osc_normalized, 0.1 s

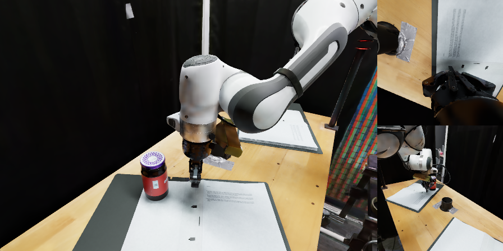R 610 331 47, 3 2 -100, -58 82 0, 0. Camera 358 661 474, 55 -67 -50, -77 -63 -1

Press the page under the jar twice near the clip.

[-0.002, 0.001, -0.015, 0.000, 0.000, 0.000, 1.00]
